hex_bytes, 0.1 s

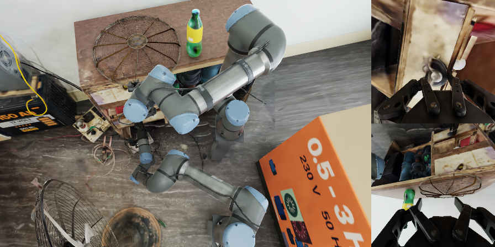R -160 787 538, -1 62 79, -100 0 -1, 88. L -328 1369 613, -26 11 96, -29 -96 3, 53. Camera 1499, 0 92 39, 100 0 0

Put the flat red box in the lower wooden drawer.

8478308328027FA7FB0108007F67AC80080080096E
